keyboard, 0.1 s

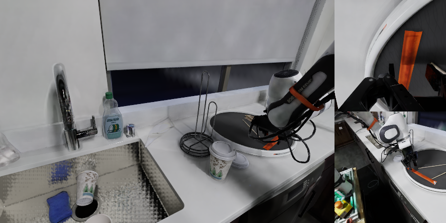R 505 405 630, 30 92 24, -63 0 78, 48. Camera 462, 2 41 91, 100 -4 0

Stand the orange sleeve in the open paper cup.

> x1
